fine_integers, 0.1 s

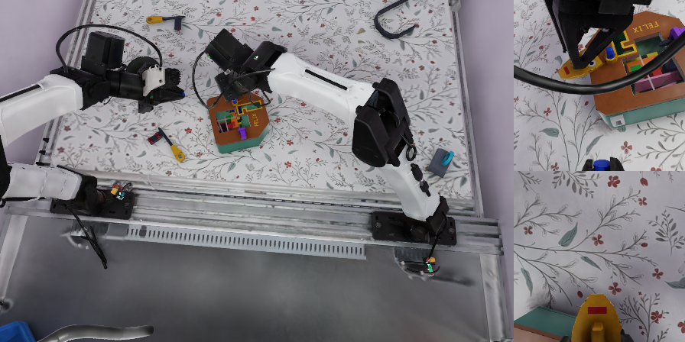R 319 74 94, 41 28 -87, 57 -82 0, 32. L 263 200 122, 24 -79 -57, -97 -14 -21, 10. Camera -154 -21 854, 31 2 -95, 8 -100 1
31944,7378,9401,-27635,-8649,-7362,3170,26301,19980,12237,17560,-16980,11130,1002

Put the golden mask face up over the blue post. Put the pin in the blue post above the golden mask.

30127,7193,13453,-27360,-8509,-8111,3274,26301,19979,12236,17573,-16975,11132,0
